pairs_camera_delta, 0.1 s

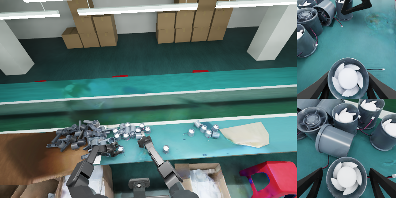R -50 380 1333, -30 1 96, 90 -33 28, 76. L -248 449 1280, 78 16 60, 36 67 -65, 53. Camera 1267, -3 -69 -72

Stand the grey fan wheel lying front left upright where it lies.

R: grip=-1 | L: rotation rx=-0.1 ry=-0.1 rz=-0.1 grip=-10
